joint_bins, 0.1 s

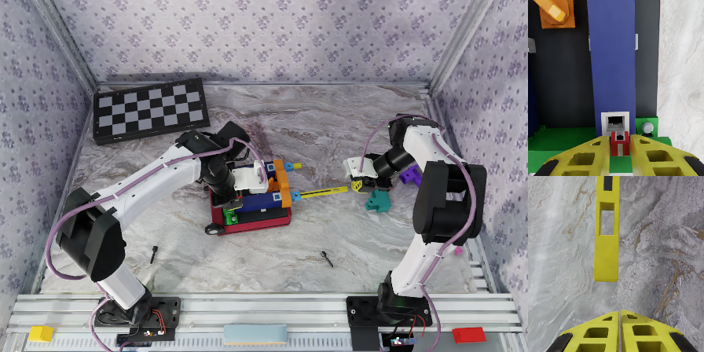R joints -6 105 74 -66 -31 -109, 308 -251 79, -5 51 -86, 98 18 5, 0. L joints -41 95 79 -63 9 41, 243 69 135, 4 -24 -97, -99 -16 0, 11. Camera -170 -2 953, 50 0 -86, 0 -100 0

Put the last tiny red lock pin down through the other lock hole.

128 128 127 129 128 128 0 128 128 128 128 128 128 0
